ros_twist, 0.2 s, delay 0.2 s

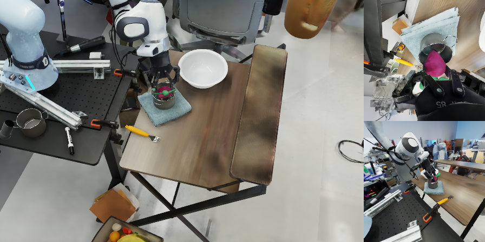R 499 50 107, 24 -41 -88, 87 50 0, 55. Camera 791 -800 1220, -14 55 -83, 96 26 1

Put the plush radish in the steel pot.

twist: {linear: {x: -0.002, y: 0.001, z: -0.001}, angular: {x: 0.00, y: 0.00, z: 0.00}}
gripper: {position: 0.015}
